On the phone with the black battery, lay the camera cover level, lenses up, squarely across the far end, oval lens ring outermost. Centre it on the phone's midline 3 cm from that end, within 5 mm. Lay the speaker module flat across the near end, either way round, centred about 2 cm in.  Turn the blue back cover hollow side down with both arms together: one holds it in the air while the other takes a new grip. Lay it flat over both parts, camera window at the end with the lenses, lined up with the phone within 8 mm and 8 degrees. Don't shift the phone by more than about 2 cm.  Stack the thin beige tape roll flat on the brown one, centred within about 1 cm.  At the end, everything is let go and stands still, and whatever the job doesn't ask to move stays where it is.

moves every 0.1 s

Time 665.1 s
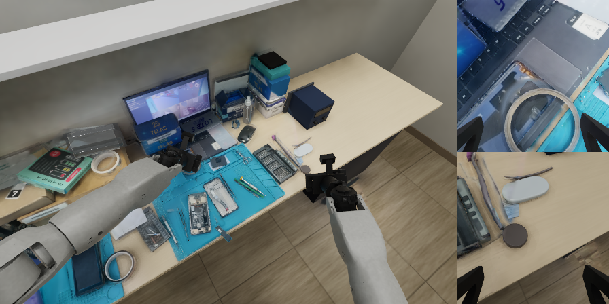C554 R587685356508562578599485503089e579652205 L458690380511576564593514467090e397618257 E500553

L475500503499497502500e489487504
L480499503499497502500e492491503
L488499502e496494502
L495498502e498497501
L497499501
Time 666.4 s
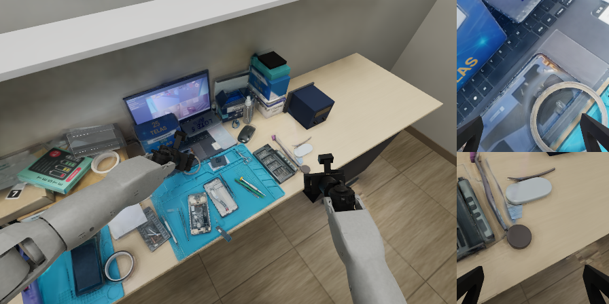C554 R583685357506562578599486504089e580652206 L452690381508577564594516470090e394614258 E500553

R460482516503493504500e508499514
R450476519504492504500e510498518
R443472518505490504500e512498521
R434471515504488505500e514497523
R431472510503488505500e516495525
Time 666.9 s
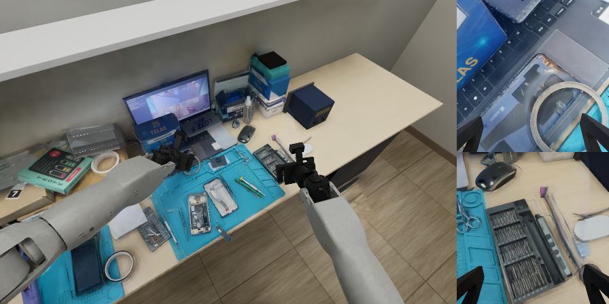C554 R552675363486558580598494521089e585651214 L452690381508577564594516470090e394614258 E500553

R428475504502487505500e518494527
R428478496501486505500e520493528
R430484488500486503500e522491528
R435490481498486502500e523490528
R440497474496486501500e523488528
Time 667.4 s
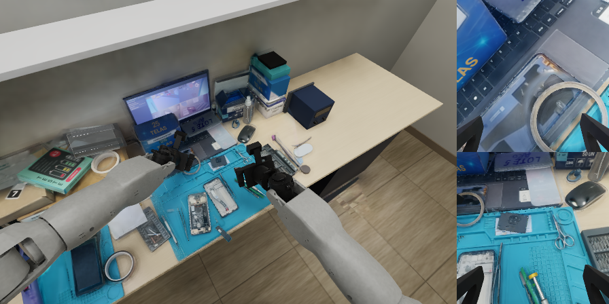C554 R516670357464558573590503543089e593648226 L452690381508577564594516470090e394614258 E500553

R450504469495487500500e524487527
R459511463494488499500e525486525
R469517460493489497500e525485523
R478521459493490496500e524484522
R487522460492491496500e523484520
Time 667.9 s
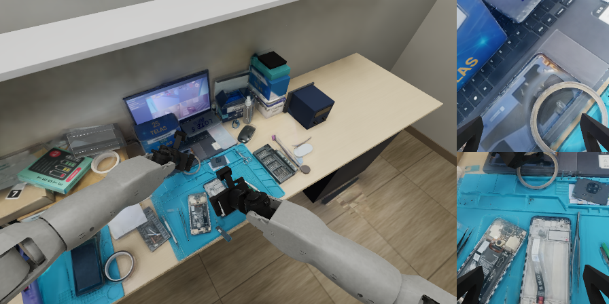C554 R492680332450569553578509562089e605641238 L452690381508577564594516470090e394614258 E500553

R496524463492493495500e522484518
R503524465493494494500e520485516
R506522469493495494500e518486514
R508519473494496495500e515488512
R509515480495497496500e513489509
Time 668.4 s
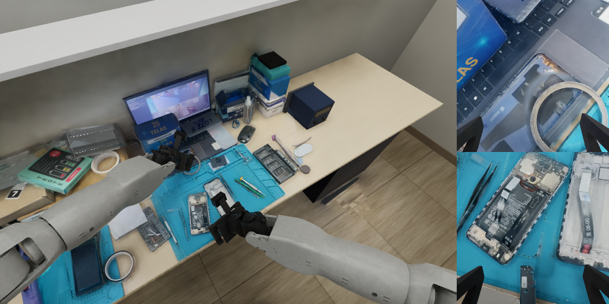C554 R492693313452580537572512568089e613635244 L452690381508577564594516470090e394614258 E500553

R509511486497498497500e510492507
R507506494498500498500e506495504
R503500499e503497502
hold
R499498501
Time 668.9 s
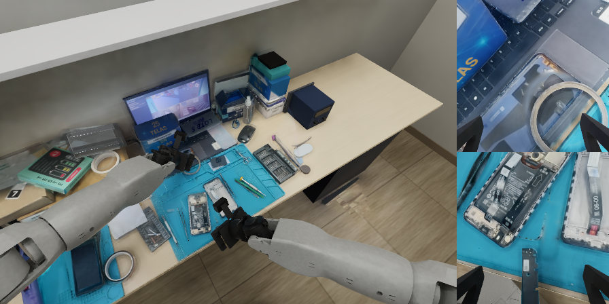C554 R494696310454582534572512568089e616633245 L452690381508577564594516470090e394614258 E500553

hold
hold
R499500500500500500493 L500501500501500500493
R499501500501499500493 L500502500501500501493
R498505498500499500478 L499505499502500501476
R498507498500500500481 L499506500503500501479
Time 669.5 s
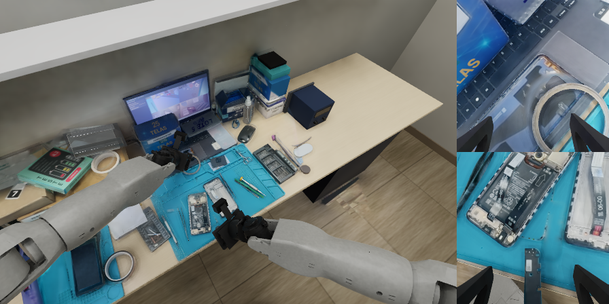C554 R494696310453582534572512568067e616633246 L451690382507575566594517470065e394614257 E500553

R498505499500500500492e500496508 L500505499502500501491
R498507499500500500482e500495509 L500508498502500501479
R498505502501500500482 L501509498503501501479
R499504506502501500491 L501509498503500501490
R498506501501500500494 L503509497501500501492
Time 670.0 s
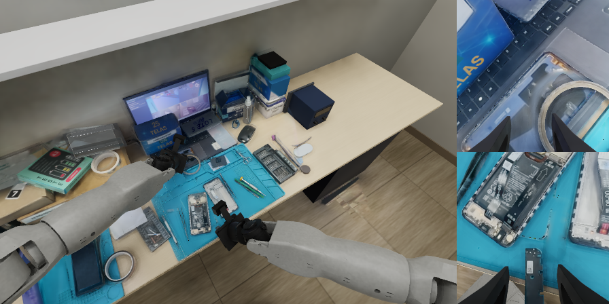C554 R493699310453581535572512568042e615632248 L449693382505572569594520472036e395615256 E500553

R497507499500499500494 L504509498501501501491
R498506498 L504507500501501500495
R499506500 L503506500
R500505501e499497506 L503506499
R500506501e499497506 L504505499
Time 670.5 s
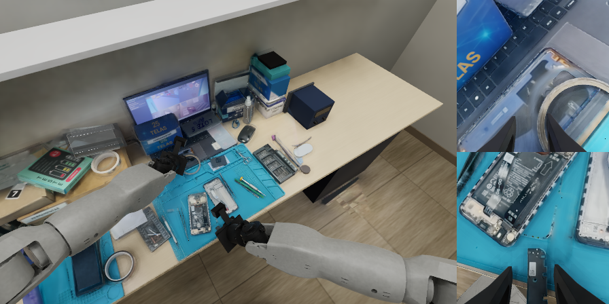C554 R492701309453581534571512569037e615632248 L449695382505572570594521472029e396616256 E500553

R500505502 L504505499
R501505504 L504503499
R500506502 L504502499
R500507502 L504501499
R500500500 L500500500
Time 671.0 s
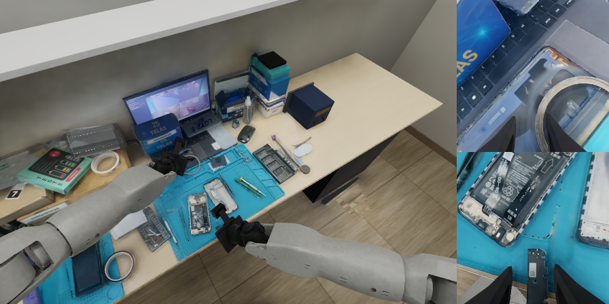C554 R492702309453581534571513569037e615632249 L449696382505572569594521472029e396616256 E500553

R500500500
hold
hold
hold
R499502500 L500500500500499500472
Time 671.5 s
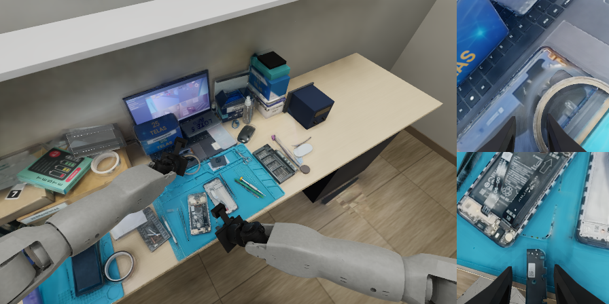C554 R492702309453581534571512569037e615632249 L450696382505572569593521471021e396616256 E500553

R499503500 L500500500500500500472
R500502499500500500470 L500501499500500500487
R501502500500500500470 L499500500500500501495
R500502499500500501485 L500500500500500500495
R500502499500500500491 L500499500500500500495
